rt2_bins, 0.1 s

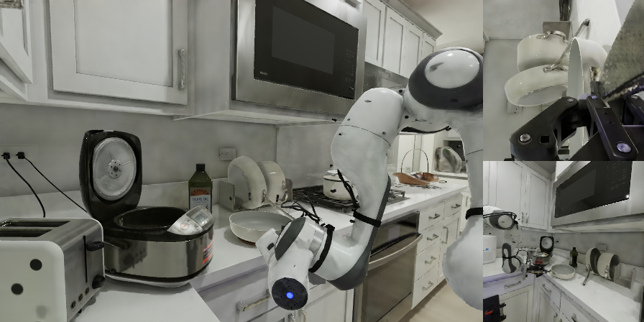R 520 -6 62, 69 -71 -9, -7 6 -100, 12. Camera -9 569 385, 80 -59 -8, -59 -81 2

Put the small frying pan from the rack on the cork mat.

0 128 128 128 128 128 128 101
